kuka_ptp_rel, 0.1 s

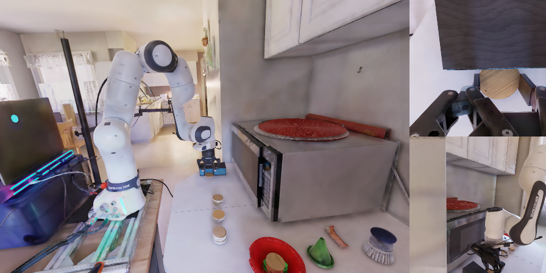R joints 17 20 13 -144 -18 162 144, 378 246 32, 0 -2 -100, 100 -9 0, 50. Camera 320 -645 523, 5 96 -28, 100 -6 -5

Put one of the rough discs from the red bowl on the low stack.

PTP_REL {A1 -0.53, A2 0.73, A3 -0.14, A4 1.47, A5 0.19, A6 -0.80, A7 -1.02}
GRIP(34.7)
